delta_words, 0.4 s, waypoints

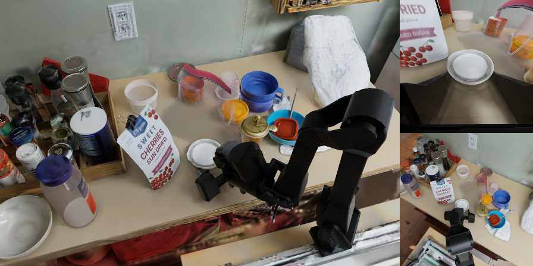R 37 699 479, -55 49 68, 78 -1 63, 81. Camera 712, 0 77 64, 100 0 0

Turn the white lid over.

R left 1 up 9 close 5
